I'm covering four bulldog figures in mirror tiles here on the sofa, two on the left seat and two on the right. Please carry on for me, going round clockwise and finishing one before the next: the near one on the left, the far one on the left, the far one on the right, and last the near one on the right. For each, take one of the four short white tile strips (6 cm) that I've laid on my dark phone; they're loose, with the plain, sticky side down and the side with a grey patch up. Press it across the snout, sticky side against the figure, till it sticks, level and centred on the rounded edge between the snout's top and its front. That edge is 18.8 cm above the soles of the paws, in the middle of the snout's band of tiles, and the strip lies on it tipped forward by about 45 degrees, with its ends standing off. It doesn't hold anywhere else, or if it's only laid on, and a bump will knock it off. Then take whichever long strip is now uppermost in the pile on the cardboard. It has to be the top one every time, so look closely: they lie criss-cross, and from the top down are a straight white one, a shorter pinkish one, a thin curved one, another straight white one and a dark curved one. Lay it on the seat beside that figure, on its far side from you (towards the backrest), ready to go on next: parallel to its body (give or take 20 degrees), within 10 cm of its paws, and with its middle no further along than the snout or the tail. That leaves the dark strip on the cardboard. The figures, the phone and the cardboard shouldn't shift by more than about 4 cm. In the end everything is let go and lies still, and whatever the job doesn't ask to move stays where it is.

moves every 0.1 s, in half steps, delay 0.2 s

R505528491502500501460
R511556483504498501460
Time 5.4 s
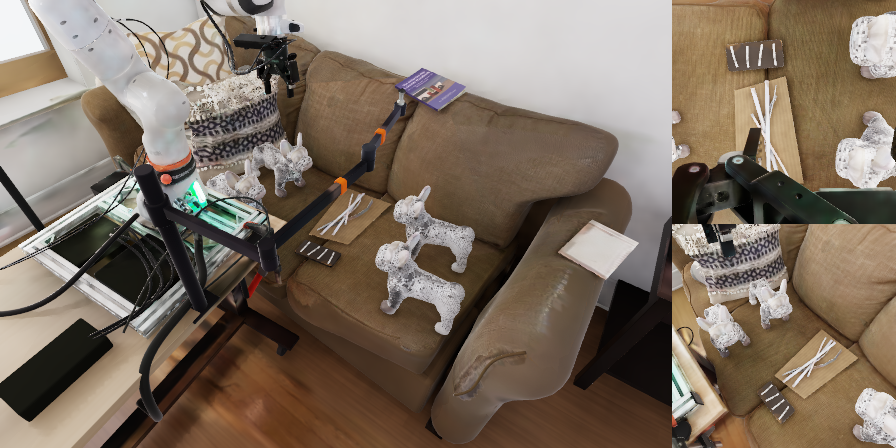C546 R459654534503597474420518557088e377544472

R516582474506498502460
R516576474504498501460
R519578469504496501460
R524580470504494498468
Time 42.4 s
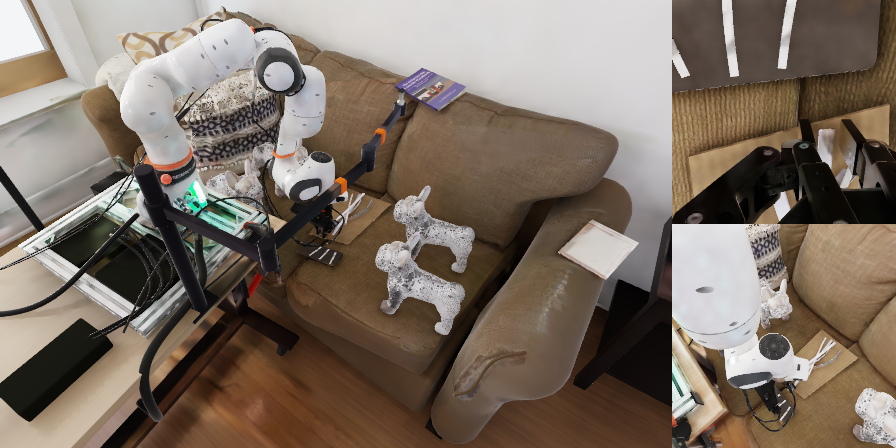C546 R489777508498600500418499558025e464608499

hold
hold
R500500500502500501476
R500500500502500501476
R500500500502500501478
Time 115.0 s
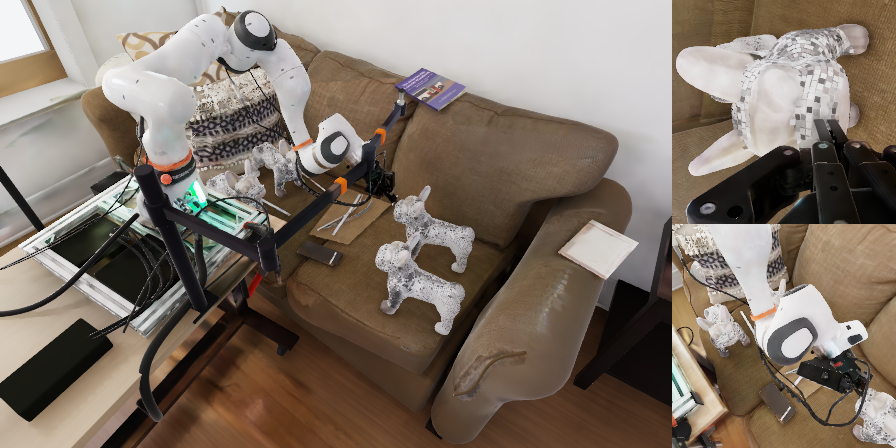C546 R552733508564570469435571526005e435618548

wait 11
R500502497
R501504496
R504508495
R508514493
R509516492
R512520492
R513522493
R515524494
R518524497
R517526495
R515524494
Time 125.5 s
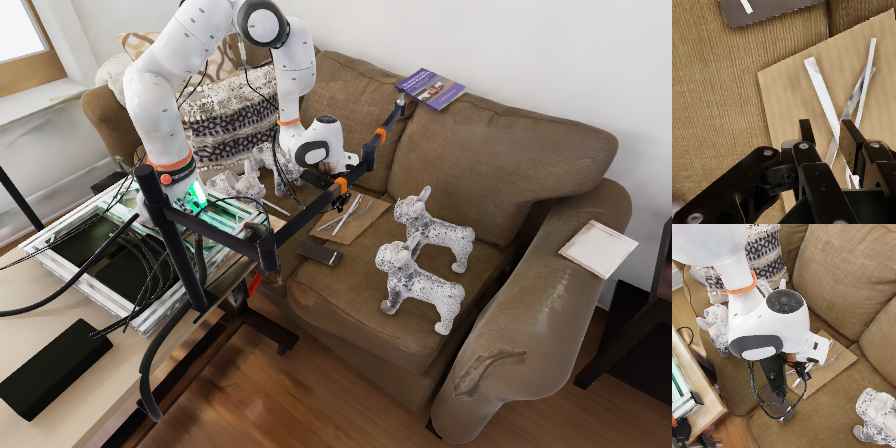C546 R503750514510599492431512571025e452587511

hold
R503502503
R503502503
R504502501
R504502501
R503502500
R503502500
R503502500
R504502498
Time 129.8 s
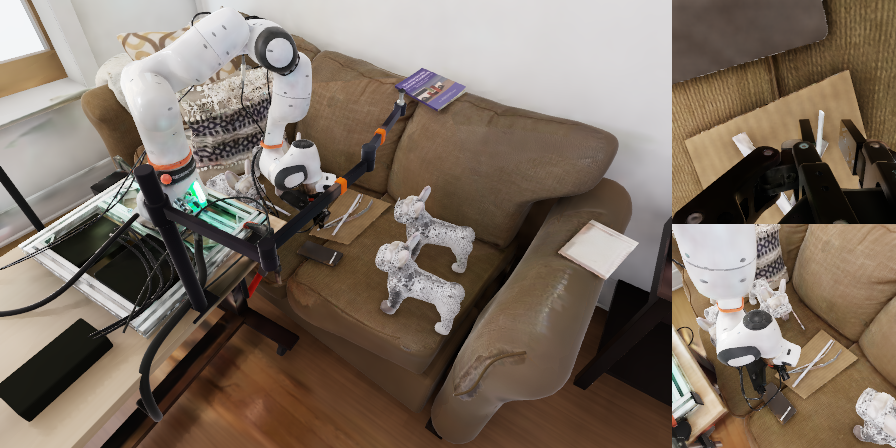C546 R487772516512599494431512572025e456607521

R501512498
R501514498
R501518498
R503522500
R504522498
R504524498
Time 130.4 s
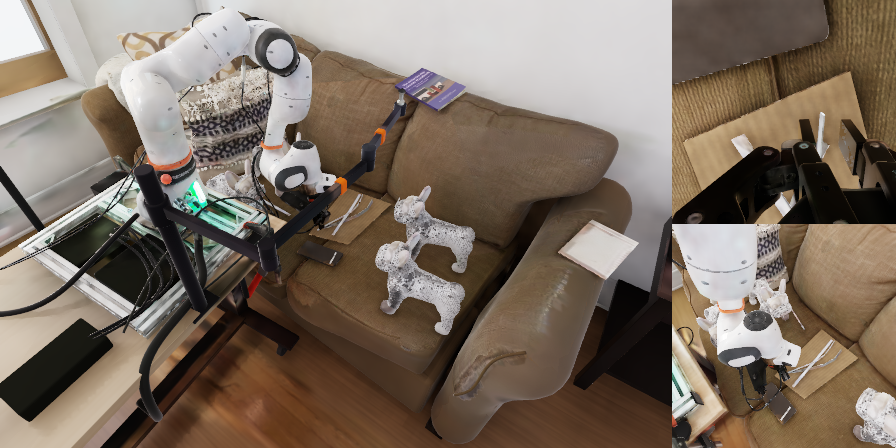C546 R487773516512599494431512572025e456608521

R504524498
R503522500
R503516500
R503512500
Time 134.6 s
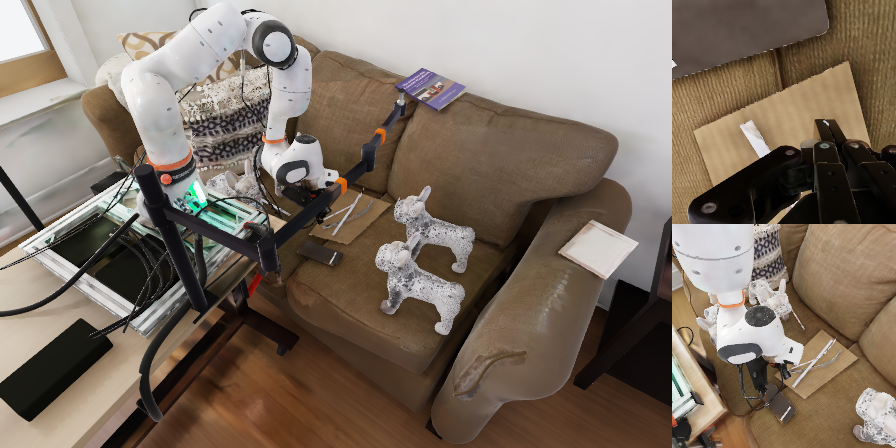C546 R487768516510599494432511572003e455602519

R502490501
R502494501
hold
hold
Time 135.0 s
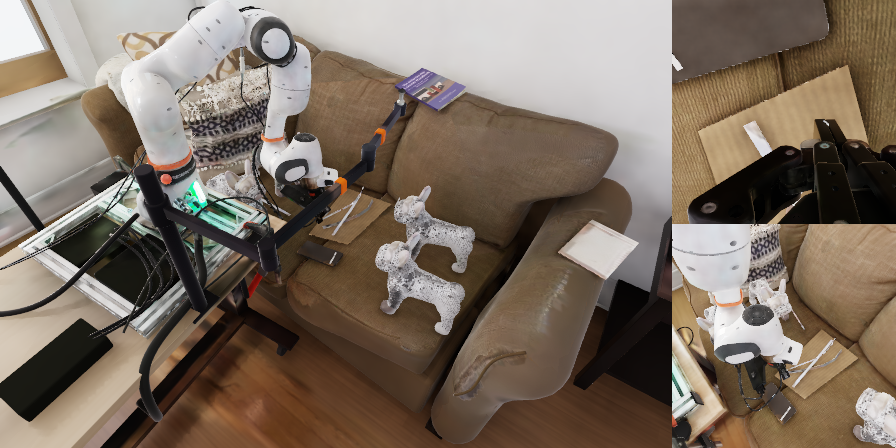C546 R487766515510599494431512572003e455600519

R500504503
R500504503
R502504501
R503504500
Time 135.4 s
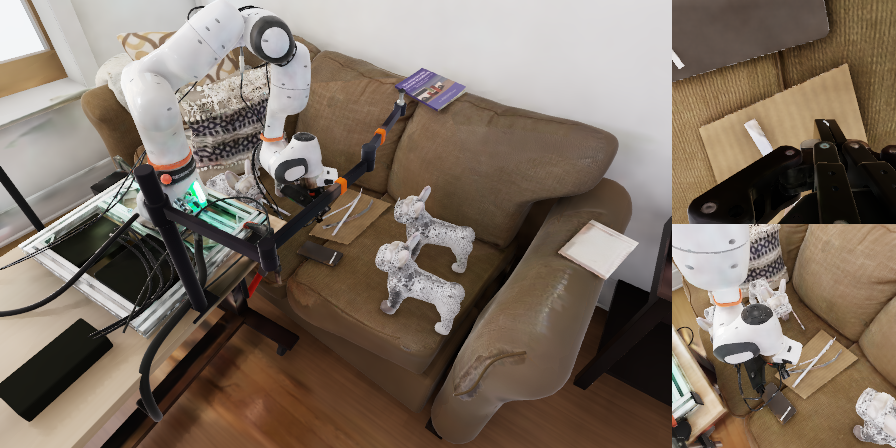C546 R487766515511599494431512572003e455600519

R501504498
R501504498
R502504501
R502504501
R502504501
R502504501
R502504501
R502504501
R502504501
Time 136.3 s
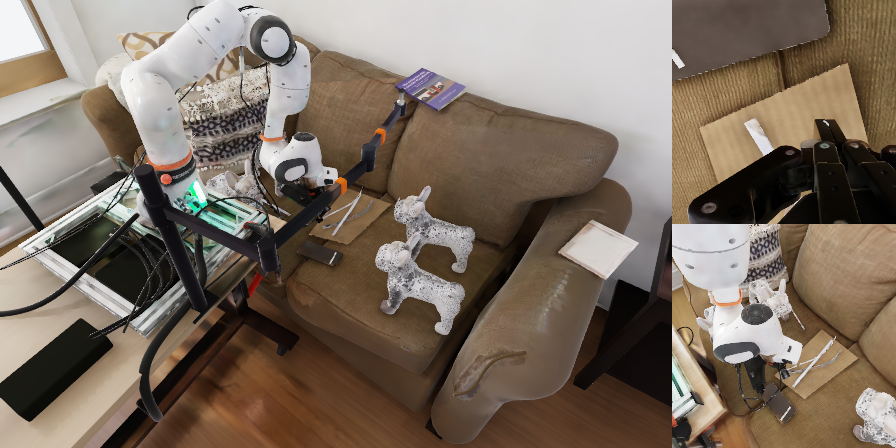C546 R487766515511599494431512572003e454599519

R502456501
R502406501
R517378514500512500498
R524360524502524501498
R532388536502540504498
R537420543502548504498
R539454547503554505498
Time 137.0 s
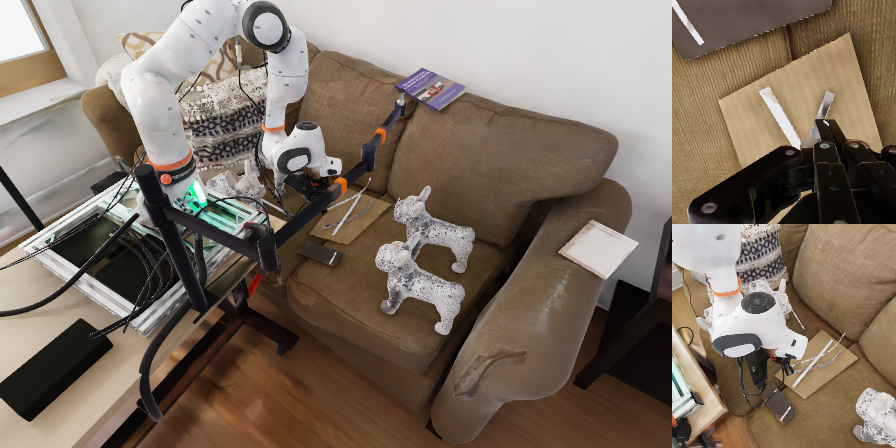C546 R493754518513599495437513576003e451590518

R543478552503556505498
R550492556505558504498
R555496557505558504498
R557502556505558504498
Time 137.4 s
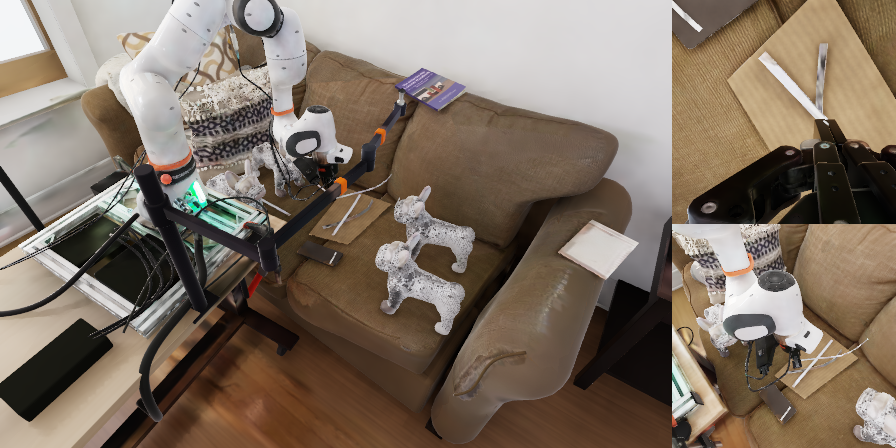C546 R500746524512599493459511590003e447584519

R559506555505556504498
R563510553505556504498
R563510553505556504498
R564510554505558504498
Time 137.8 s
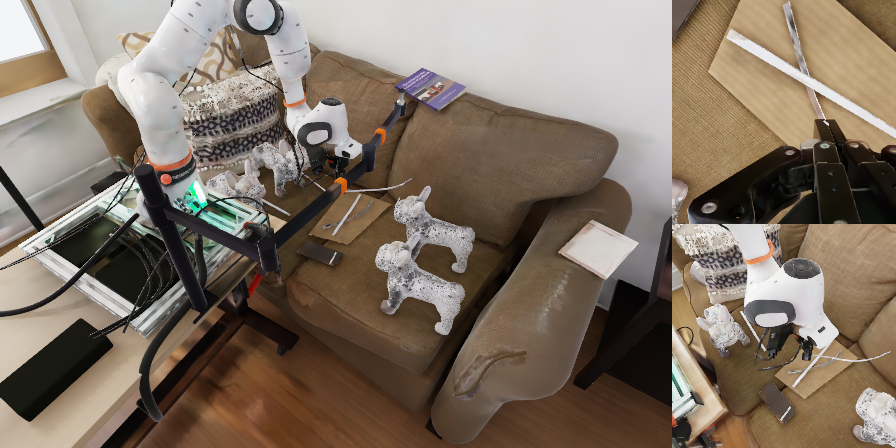C546 R509745532510599493486508599003e446585523

R564510554505558504498
R572520550505554504498
R580530544505550504498
R569534532505540504498
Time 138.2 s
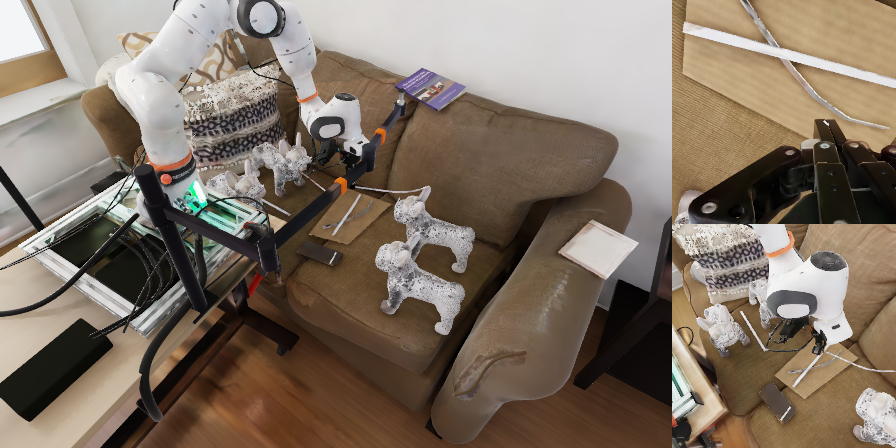C546 R519745540509599493515506599003e446591527

R570548515502530504498
R570560502502522504498
R575568496503516505498
R561560498503512505498
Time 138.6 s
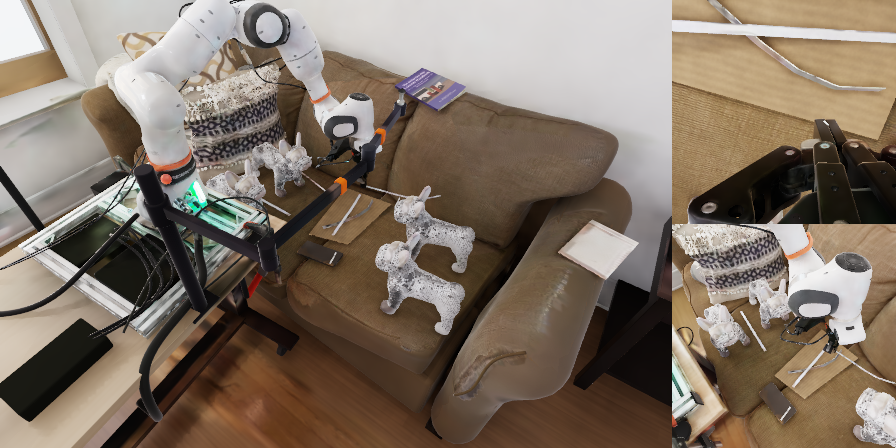C546 R529748543508599492533504594003e448599529

R562562490505508507498
R563564489505506507498
R568568485505504507498
R557558489503504505498
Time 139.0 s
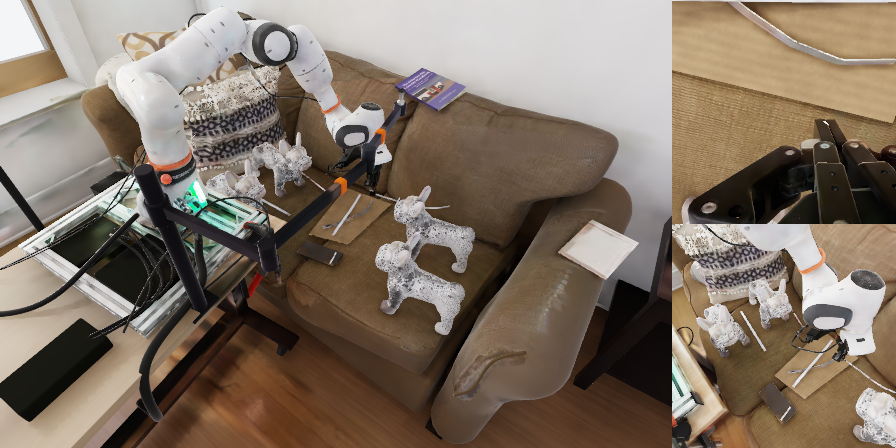C546 R539756541508599492538505592003e453610528

R550566492505502504498
R545568495505500504498
R538568497503500505498
R535562498503500505498
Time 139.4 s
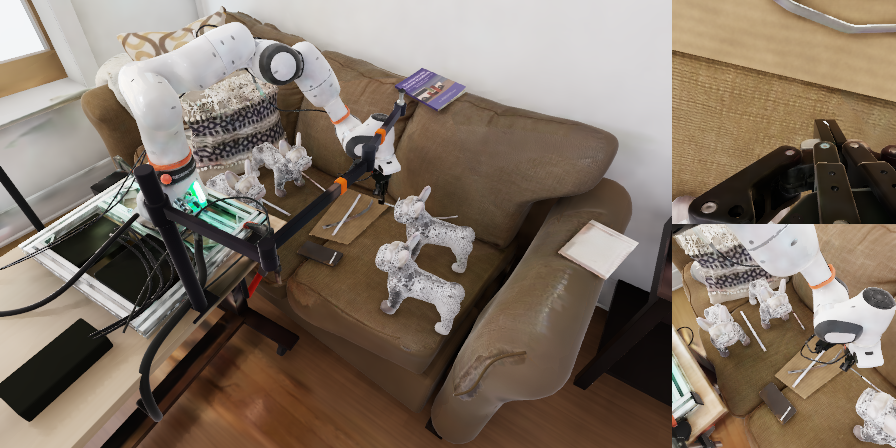C546 R547764537508599492540505592003e456622524

R532554498503500505498
R526536500
R516530503
R510526503
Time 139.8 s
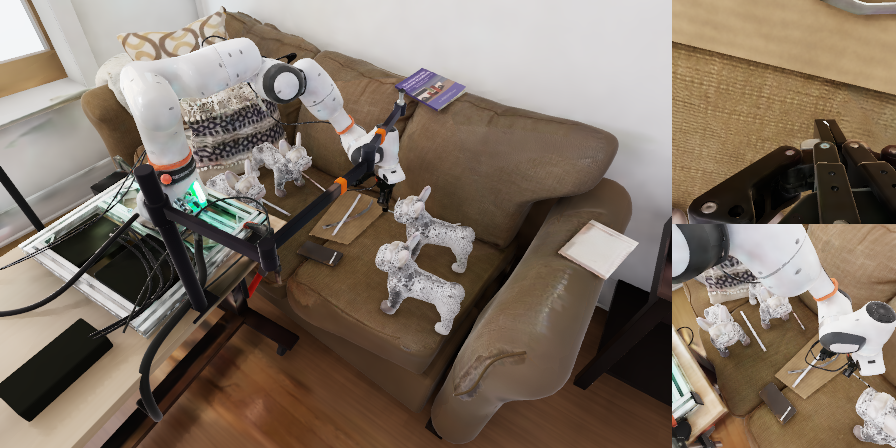C546 R551772536507599492539504592003e457633521

R505524504
R502522501
R501522498
R501522498
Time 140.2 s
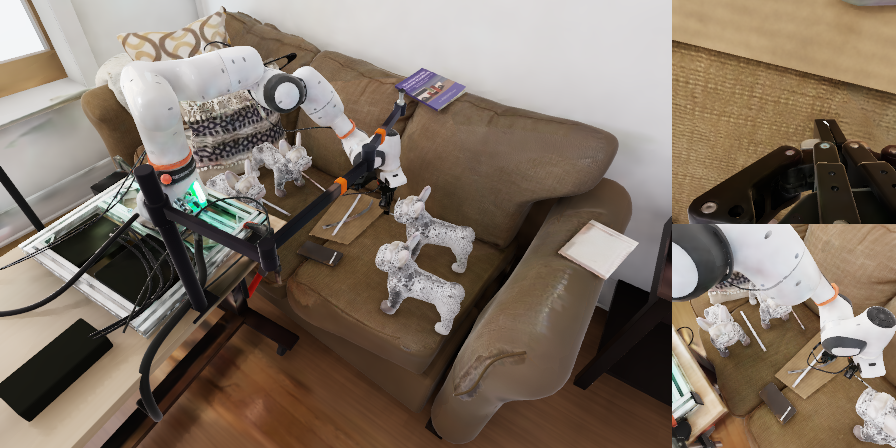C546 R552776537508599493539504592003e457639520

R500522497
R501516496
R501510496
R501504496
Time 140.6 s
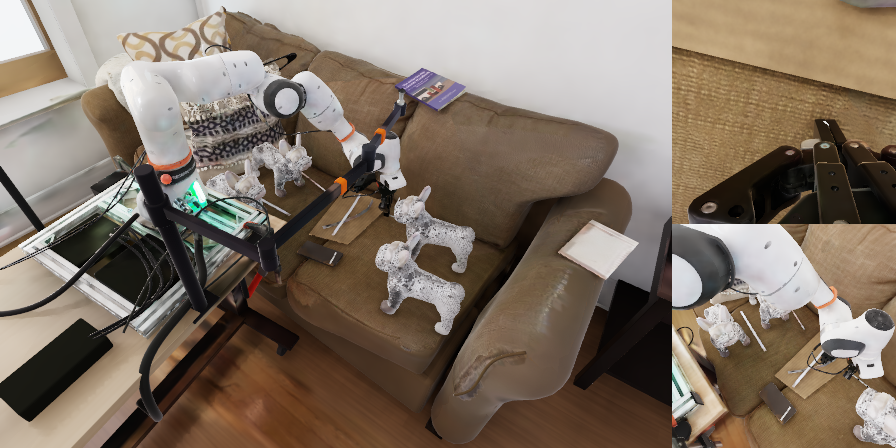C546 R552779537508599493539504592003e457642519

hold
hold
hold
hold
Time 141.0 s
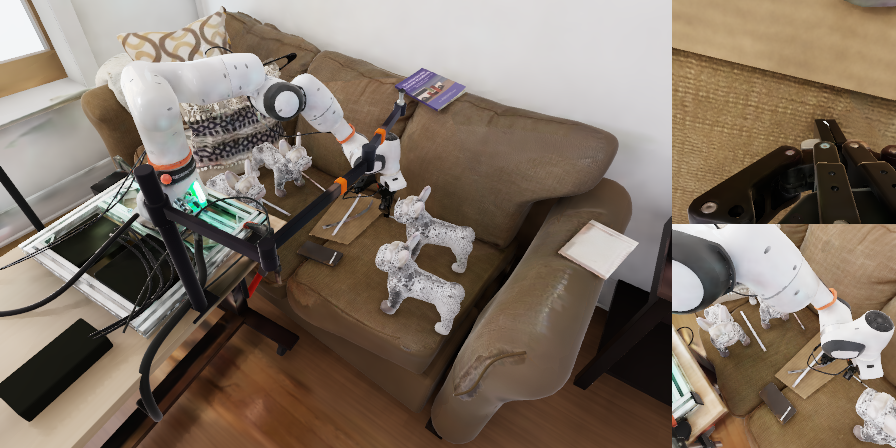C546 R552780537507600493539504592003e457644518

hold
R497504503
R496504505
R498502506
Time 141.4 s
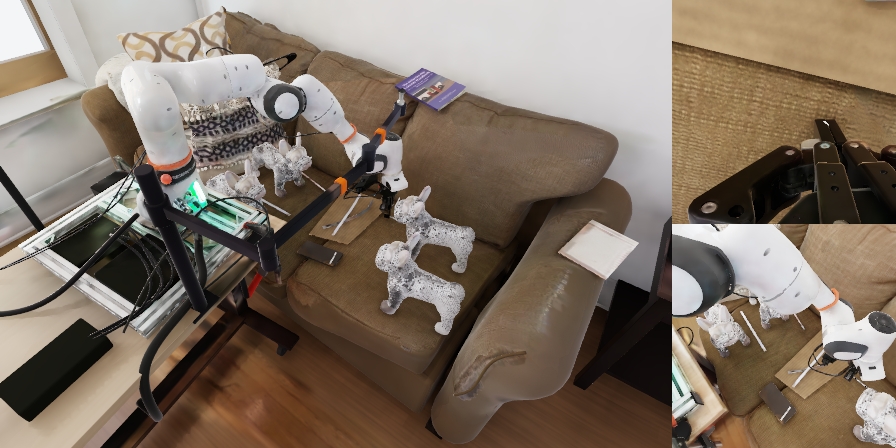C546 R553780536506600493540505592003e457645517

R499500504
hold
hold
hold
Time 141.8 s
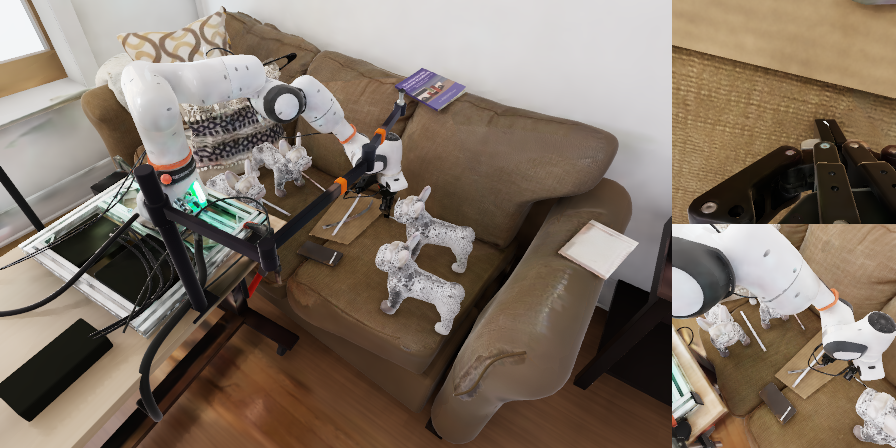C546 R553780536505600493539504592003e457645517

hold
R498498499500500500514
R498496499500500500514
R498488499500500500514
R497480500500500500511
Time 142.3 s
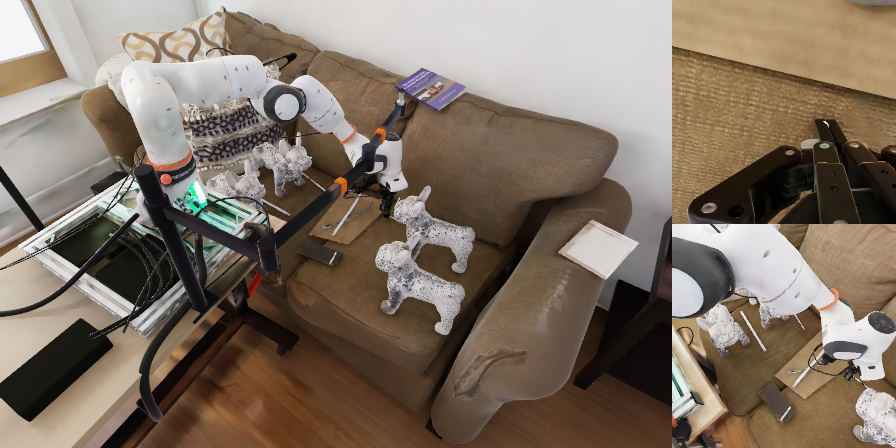C546 R553780536505600493540504592005e457645517

R493432499500496500500
R488384498500494500500
R467384484499476502508
R442398474498462506508
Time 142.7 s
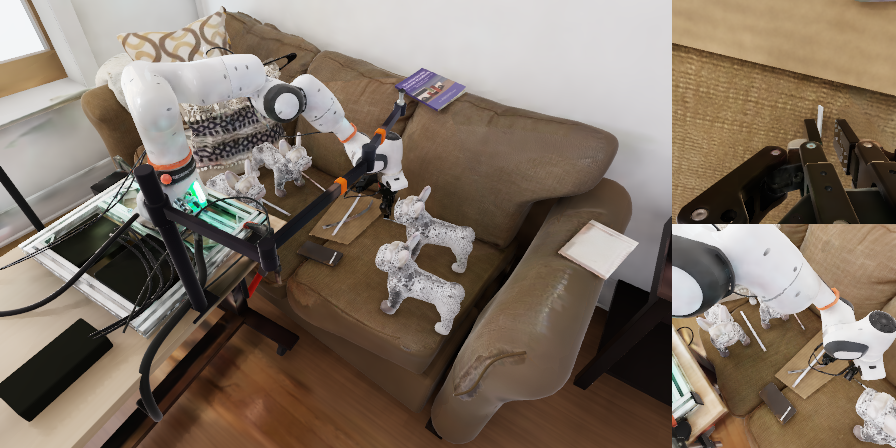C546 R554778537506600493540504592017e457642517

R418434462497450507506
R407462453494446508500
R406476451495442506500
R412478450496442505500
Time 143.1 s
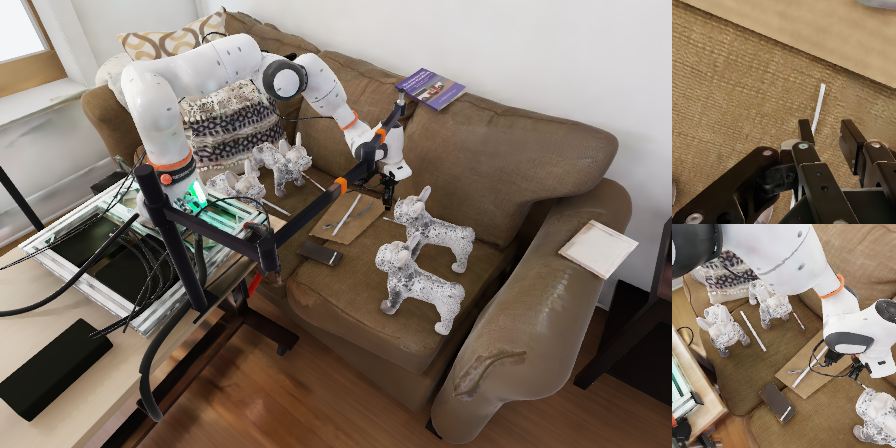C546 R551766534506600494523505597025e459627519

R416476451496442505500
R421472452496442505500
R424470451496442505500
R425468453499442504500
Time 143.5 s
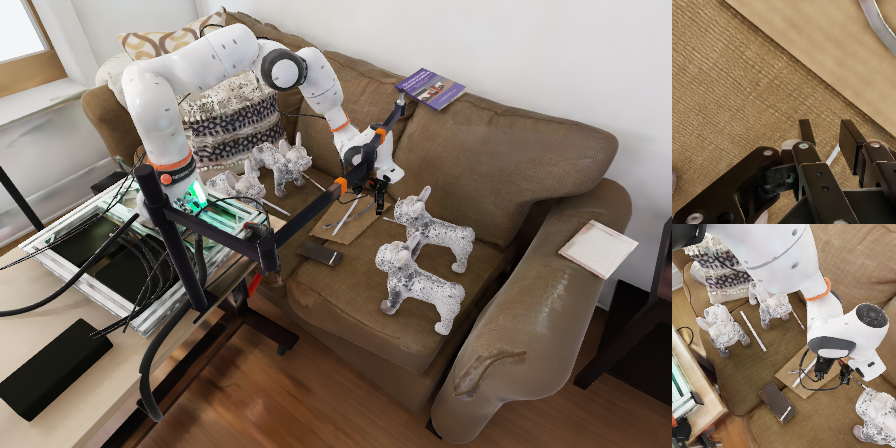C546 R542767528505600492495508600025e460618517

R425468453499442504500
R426470451499442504500
R425470450497442503500
R423470449497442503500
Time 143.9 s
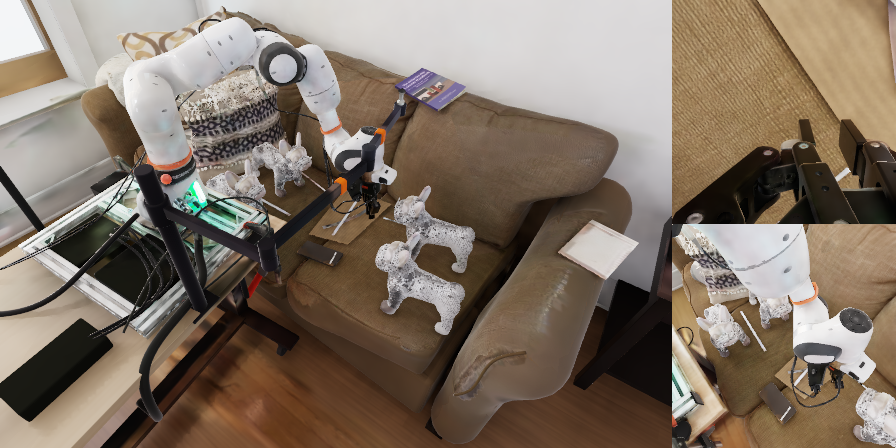C546 R534766523505600492467509594025e460612513

R421470445497444503500
R421470439497444503500
R418468429497444503500
R416468422497446503500
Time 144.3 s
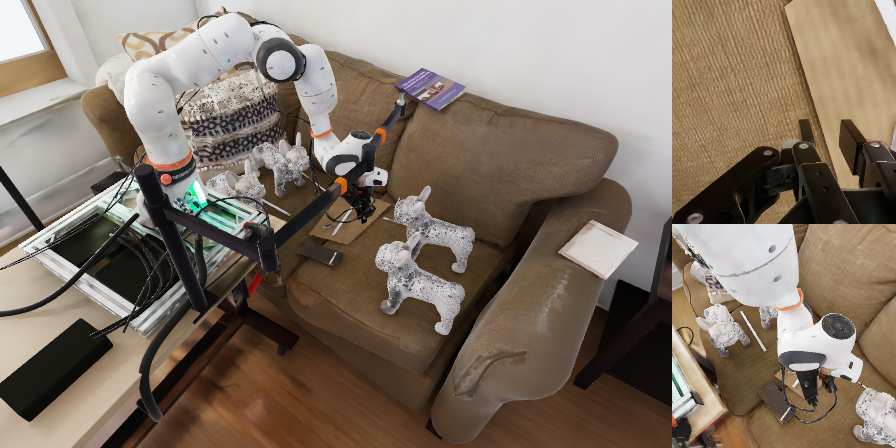C546 R525766516505600492442509581025e461607509

R431468439500460503500
R432468435502464501500
R434466432500466500500
R429468422500464500500
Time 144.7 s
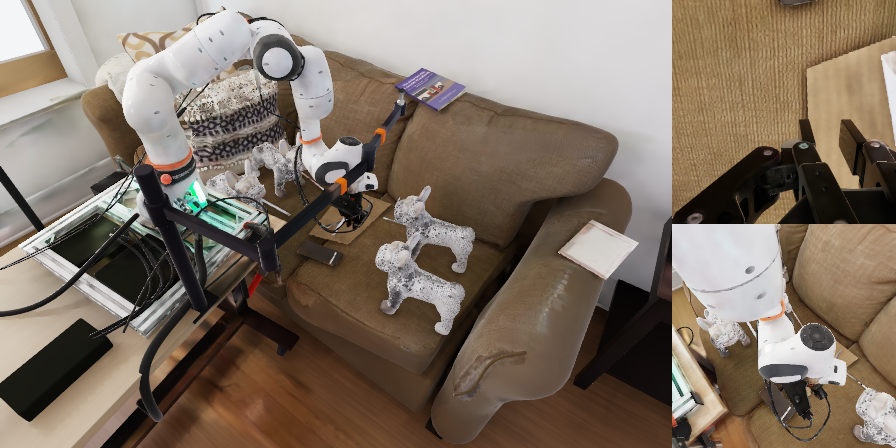C546 R516766507504600492424509564025e462603503

R428472414499466502500
R429474407497468500500
R436476407498470499500
R448476425498476499500
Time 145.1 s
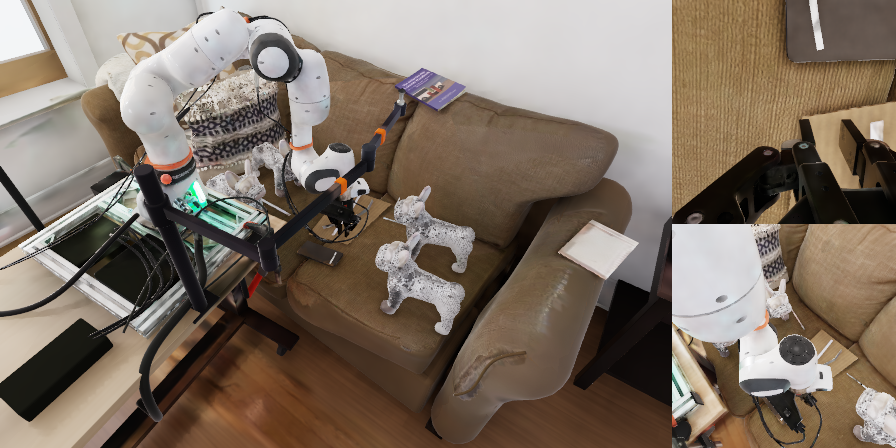C546 R508766497504600492414508550025e462600498

R459490442498482499500
R471500459500488497500
R479508468500490497500
R483516471500492497500
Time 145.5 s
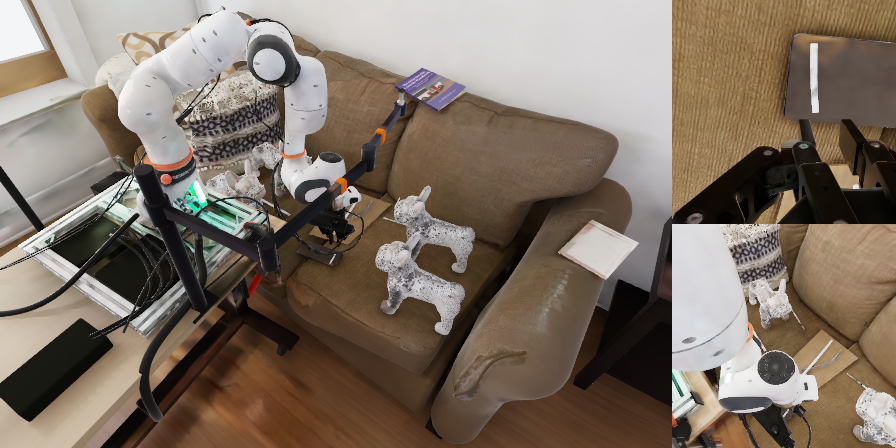C546 R501766487504600492409507541025e463600492

R485518470500492497500
R491516473498494496500
R497514472499494494500
R500512474499494494500
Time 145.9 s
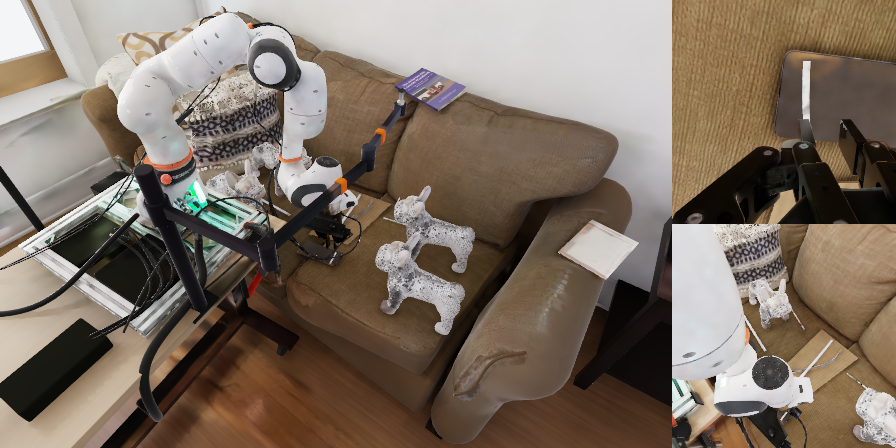C546 R499769485503600493408506538025e464602491

R500512474498494496500
R501512473498494496500
R503508477499494494500
R505502478499496494500
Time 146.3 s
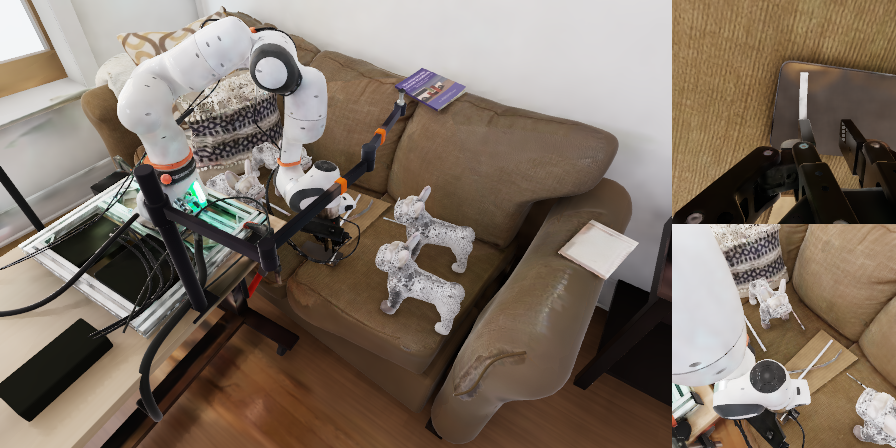C546 R497772484503600493407506537025e464604491

R505498481499496494500
R505496481
R504494483
R504494483
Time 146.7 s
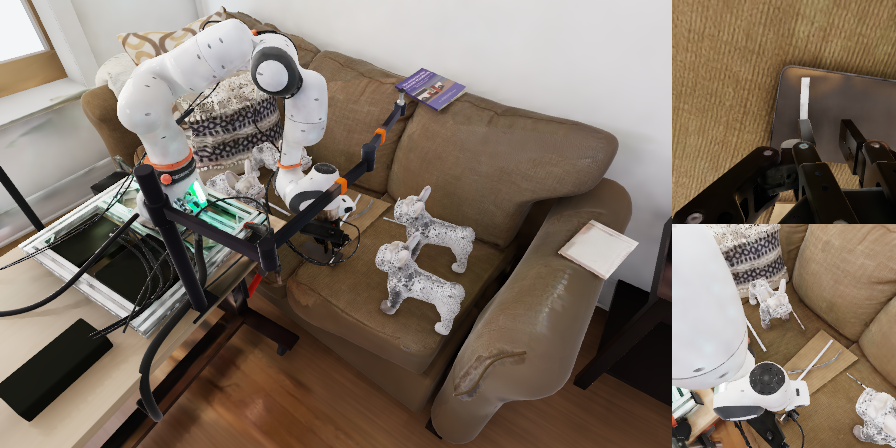C546 R497773483504600493407506536025e465606491

R500494484
R498496490
R495496496
R494496501
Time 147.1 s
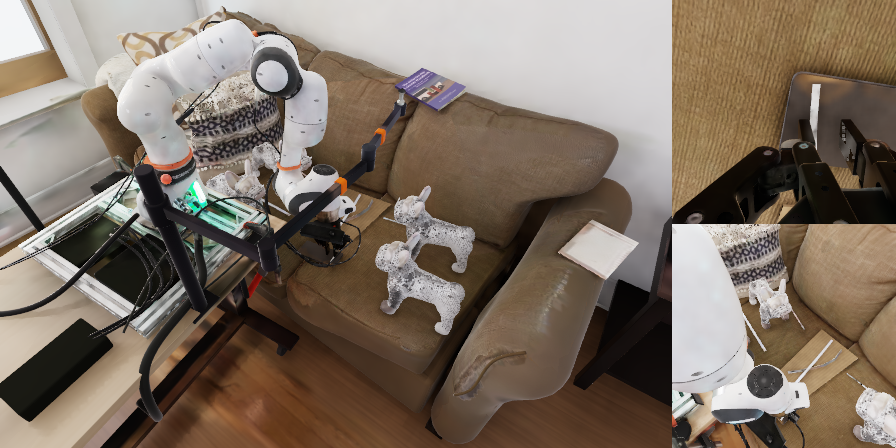C546 R499773481506600492407508535025e465606490

R495496503
R496496502
R499496502
R499496502
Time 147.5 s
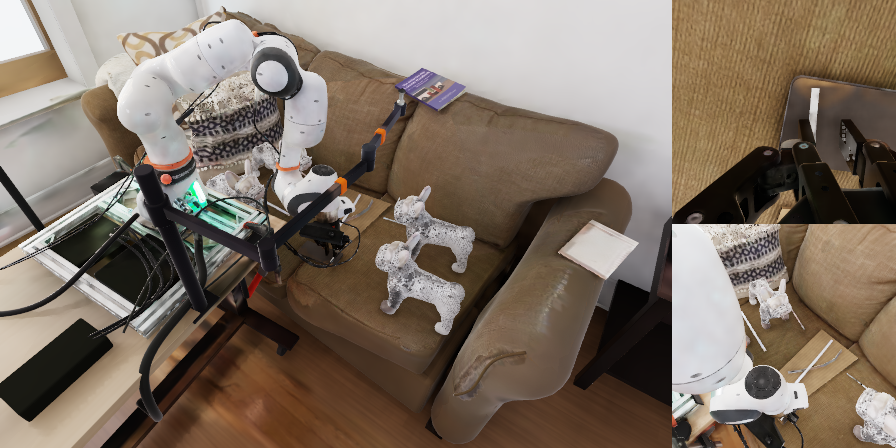C546 R498773481506600493406508534025e465606490

R502496501
R500496500
R501496498
R501496498
R501496498
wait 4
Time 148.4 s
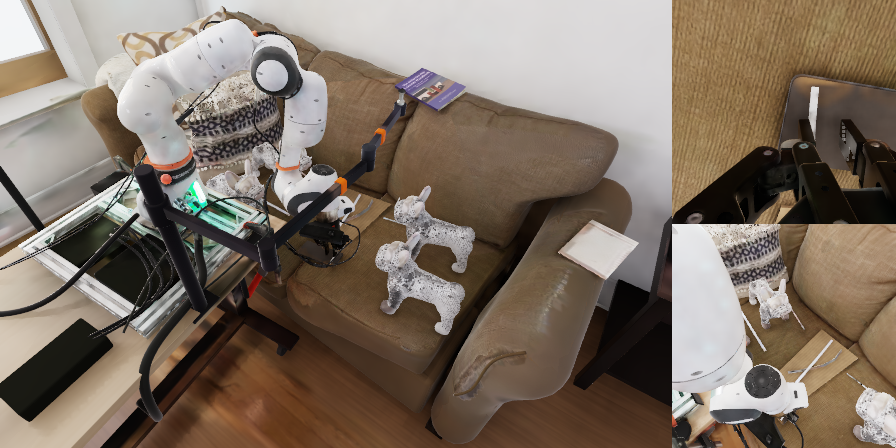C546 R498772481506600492406509534025e465606491

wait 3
R503506500
R506510499
R506510499
R510516498
R512520497
R512520497
R515526497
R517530495
R515530497
R514534498
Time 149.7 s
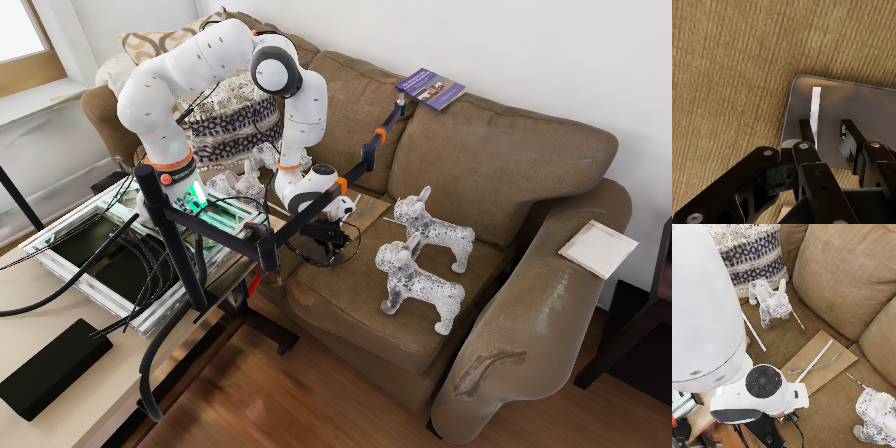C546 R499772481506599492406508534025e465606491

R511534499
R510536498
R510536498
R511536499
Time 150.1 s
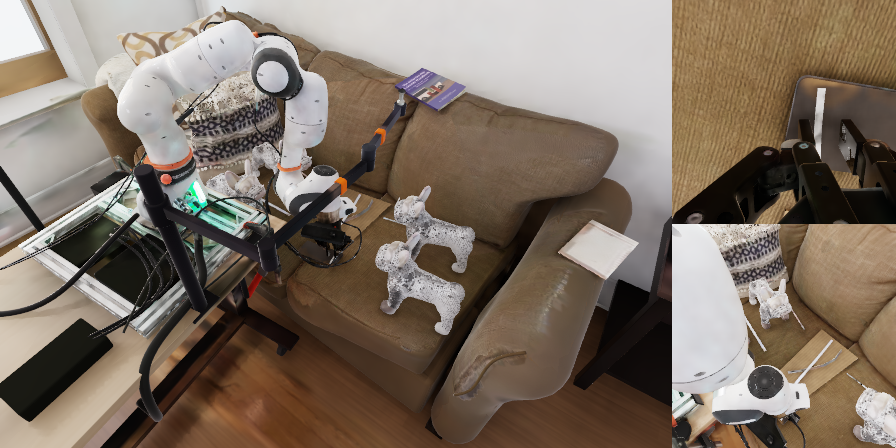C546 R499773480506599492406508534025e465607491

R511534499
R511534499
R511534499
R511536499
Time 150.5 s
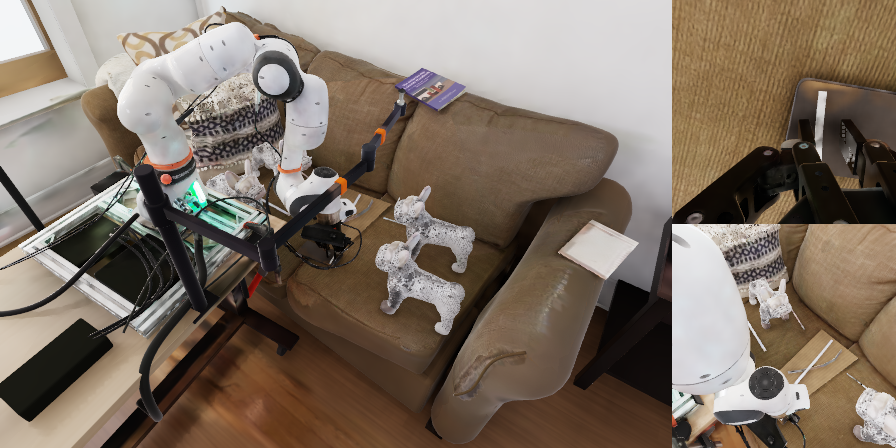C546 R499775480506599492406508534025e465609491

R511536499
R511536499
R510536498
R508536499
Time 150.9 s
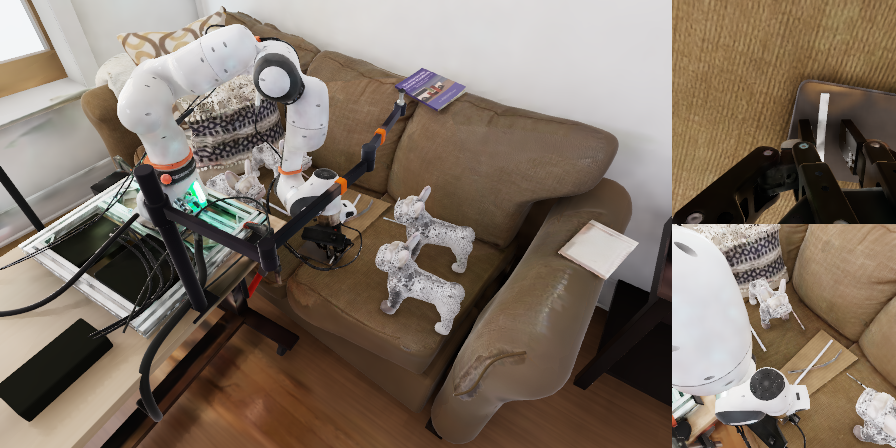C546 R499777480506599491406508534025e466610491

R500500500500500500500
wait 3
R500502500
R500504500
R500504500500500500476
R500504500500500500476
R500504500500500500478
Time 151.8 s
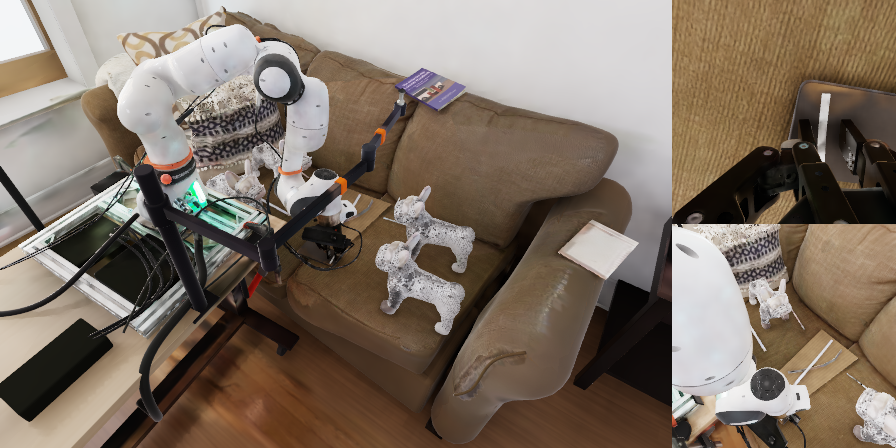C546 R500777480506599491406508534024e466610491

R500504500500500500488
R500504500
R500504500
R500504500
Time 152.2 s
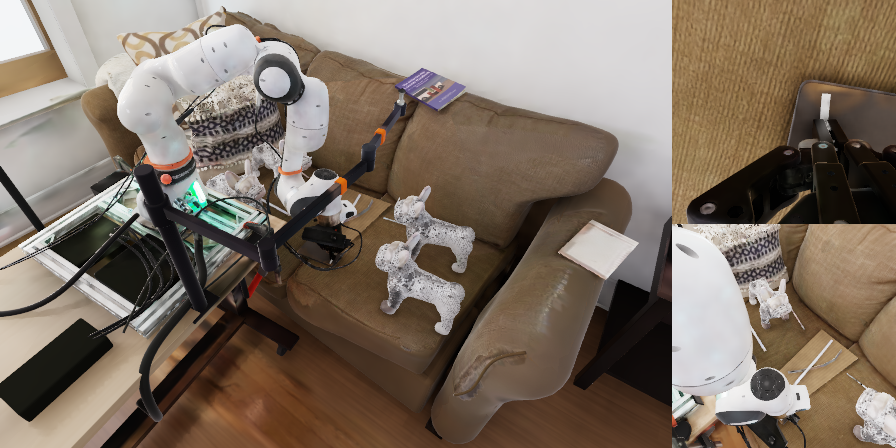C546 R500777480506599491406508534005e465610491

R500504500
R500504500
R500504500
R500504500
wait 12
R500460503
R500416503500500497496
R518376491495502491496
R530344478493504484496
R546332462489506476496
R551336456487510472496
R552346452487512469496
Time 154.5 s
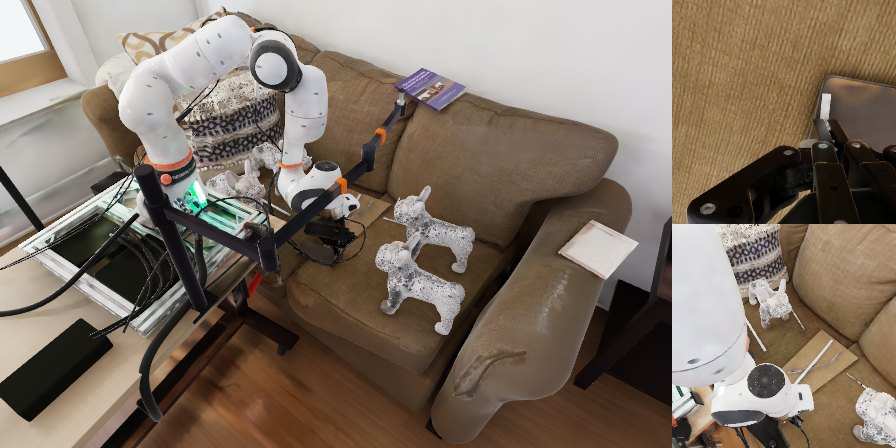C546 R505766478511599488407515533005e463603494

R552354452488512467496
R553360453488512467496
R553364450488512467496
R556366450489514466496
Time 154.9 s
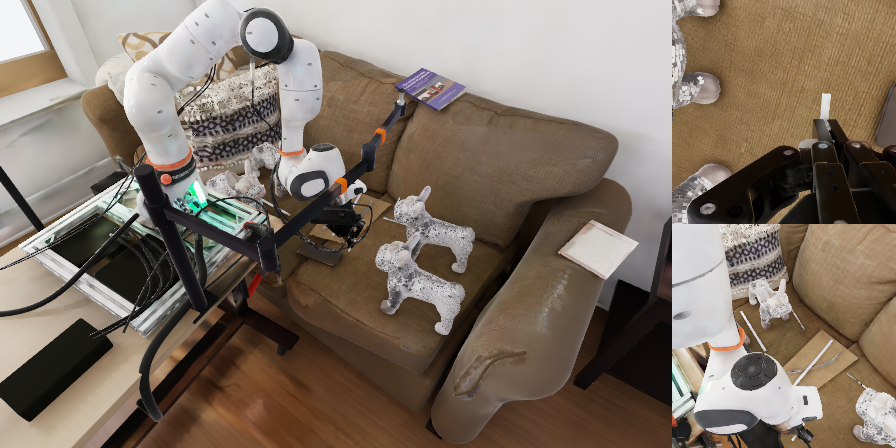C546 R517746469527594479412533534005e458592502

R556368450489514466496
R531402468494510475496
R506438487500508487496
R487468500505506494496
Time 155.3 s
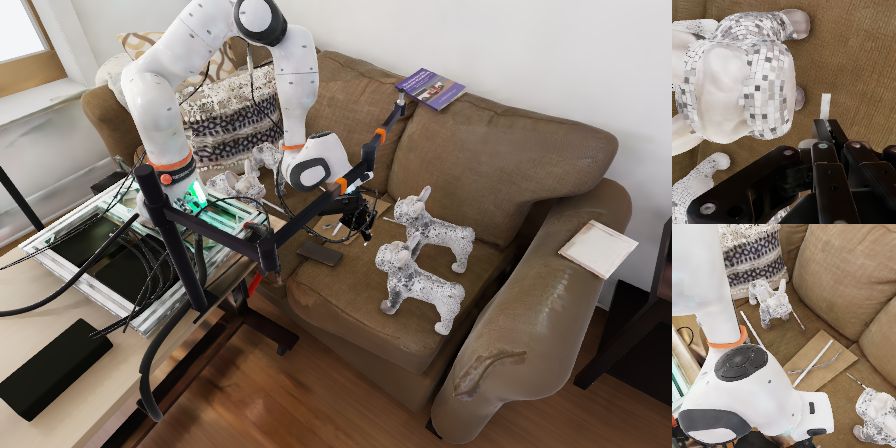C546 R528729460542586470420550533005e454588510

R482478503507506498496
R482480503507506498496
R485480503507504498496
R486482504506504499496
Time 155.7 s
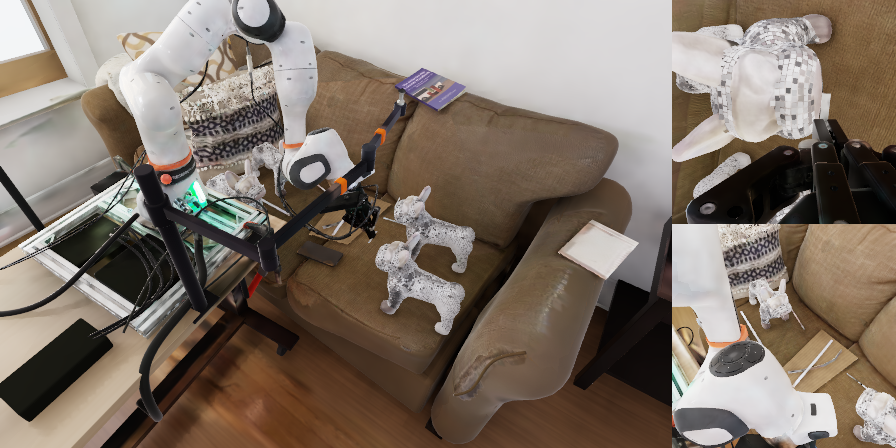C546 R530726459544584468422553533005e453588512

R489486504
R495490503
R497496503
hold
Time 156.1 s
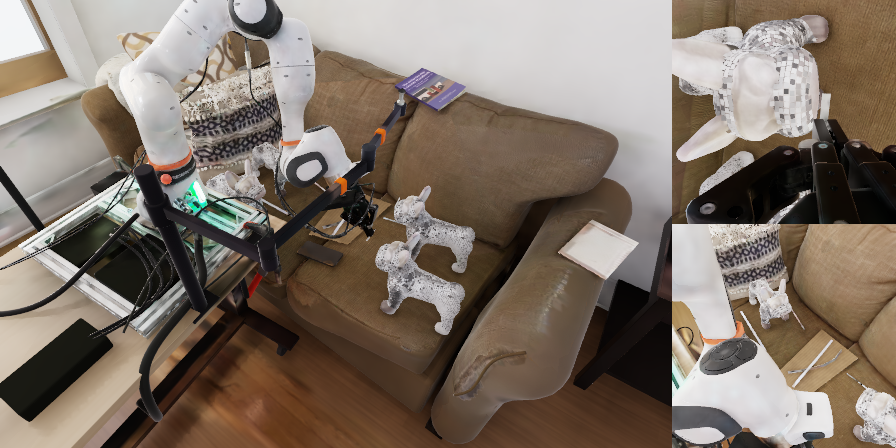C546 R528723459544584469424554536005e451585511

R500506500
R501508498
R501508498
R501506498
